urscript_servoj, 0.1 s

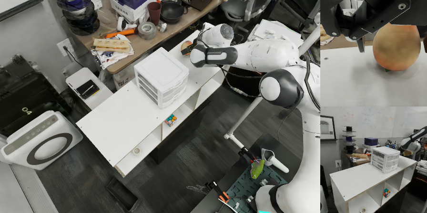R joints -30 56 14 -81 5 170 -26, 810 -269 40, 57 -3 -82, -8 -100 -2, 88. Camera 274 392 959, 35 -29 -89, -64 -77 0
servoj([-0.5250, 0.9828, 0.2429, -1.4081, 0.0858, 2.9654, -0.4525])
rq_move(1)

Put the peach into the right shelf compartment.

servoj([-0.4950, 1.0188, 0.2095, -1.3534, 0.0781, 2.9578, -0.4347])
